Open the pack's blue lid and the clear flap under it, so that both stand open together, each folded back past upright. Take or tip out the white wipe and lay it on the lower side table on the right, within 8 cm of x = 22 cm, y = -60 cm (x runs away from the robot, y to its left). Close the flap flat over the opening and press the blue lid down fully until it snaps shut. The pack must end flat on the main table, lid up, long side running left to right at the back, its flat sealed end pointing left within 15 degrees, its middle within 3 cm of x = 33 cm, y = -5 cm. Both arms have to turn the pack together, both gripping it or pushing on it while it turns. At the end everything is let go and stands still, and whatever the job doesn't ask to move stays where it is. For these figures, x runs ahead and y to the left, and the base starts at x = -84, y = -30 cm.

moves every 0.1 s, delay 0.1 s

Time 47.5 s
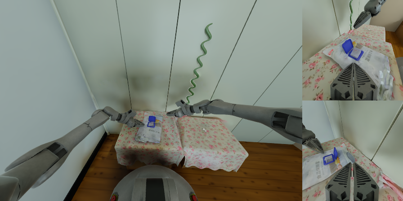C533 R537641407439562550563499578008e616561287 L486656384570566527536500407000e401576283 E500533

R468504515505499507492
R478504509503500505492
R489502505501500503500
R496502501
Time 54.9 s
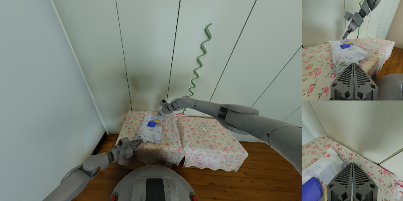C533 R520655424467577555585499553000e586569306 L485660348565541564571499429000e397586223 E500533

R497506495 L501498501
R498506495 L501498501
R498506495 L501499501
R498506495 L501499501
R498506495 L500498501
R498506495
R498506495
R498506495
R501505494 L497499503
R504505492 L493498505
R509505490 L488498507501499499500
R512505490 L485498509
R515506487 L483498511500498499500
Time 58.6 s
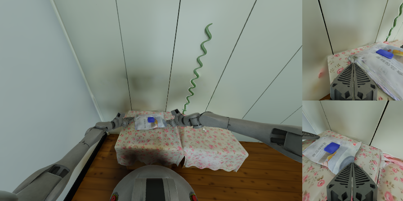C533 R539656396465571561586499551000e616571279 L458660414550544574583500444000e407590271 E500533

R497507504500500500500 L504496515500498499500
R498506506 L504498510
R498505507 L504502508
R499504506 L503503506500500500500
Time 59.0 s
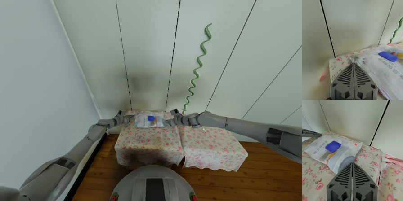C533 R538656399465571562587499550000e615572280 L457659420548544576584500446000e409589276 E500533

R499505505500499500500 L504501506
R500505504 L505501505500500500500
R501505504 L505500504
R500505502 L505502501
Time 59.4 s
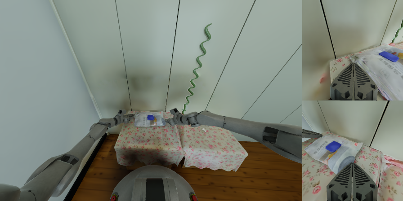C533 R538657401464570562586500551000e614572282 L457659423547543577585501447000e410588278 E500533

R500504500 L505503499
R500504499 L505503498
R500505499 L505503498
R500505498 L505502498
R500505498 L505502498
R500504498 L505502498
R500504498 L505502498
R500505498 L505502498
R500505498 L505502498
R500504498 L505502498
R500504498 L505502498
R500505498 L505502498
R507503498 L499502497
R514501498 L492502496
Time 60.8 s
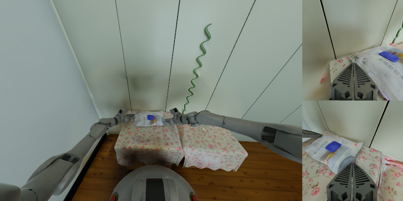C533 R538656402464570561586500551000e614572281 L457659423547544576585500447000e410588278 E500533

R519496496 L487497493
R520490495 L483490491
R520475489 L484478482
R519463482 L484469475
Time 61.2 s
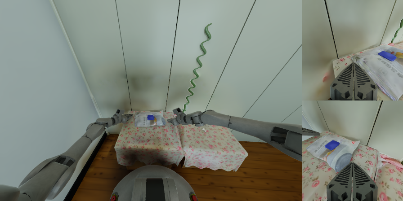C533 R544653398464571560586500551000e619568277 L452654419548543576584500446000e406587273 E500533

R521459480 L484467471
R522460480 L486469471
R518470486 L490479477
R514480492 L494488484
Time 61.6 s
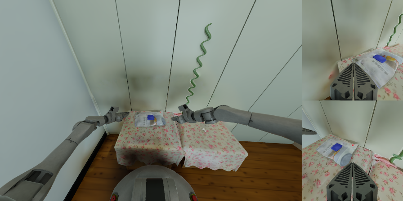C533 R550639390463571560586500551000e626560271 L447642410548543576585500447000e399586262 E500533

R508490497e504498492 L497495492
R503495501e501502496 L499498497
R500508495
R500504497
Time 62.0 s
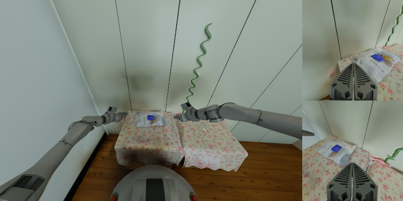C533 R553634389464570561586499551000e628558268 L446640407548544576584501446000e396585259 E500533

R500502499 L499498500
R500502499 L499498500
hold
hold
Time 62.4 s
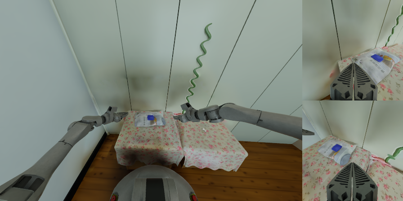C533 R553635389464571561586500551000e628558268 L446640407548544576584500446000e396585258 E500533

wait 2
R500500501501500500540 L500500500500499500540
R500500501501500500540 L500500500500499500540
R501500500500501500540 L501501500500500499540
R501500501500501500535 L500501500500500499535
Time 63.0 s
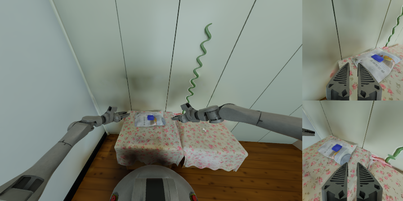C533 R553635389464570561586499551040e628558268 L446640407548544576585500447039e396585258 E500533

R500500500500500500526 L500499501500500500526
R500500500500500500511 L501499501500500500512
hold
hold
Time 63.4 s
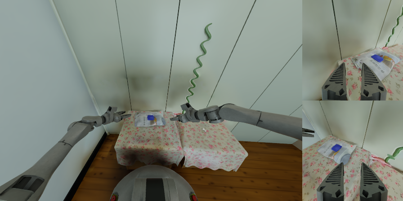C533 R553635389464570562586499551069e628558267 L446640407548544576585500447068e396585258 E500533

hold
hold
hold
hold
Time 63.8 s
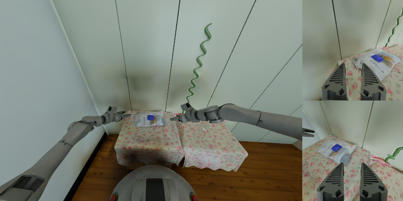C533 R553635389464570562586499551069e628558267 L446639407548544576585500447068e396585258 E500533

hold
hold
hold
hold
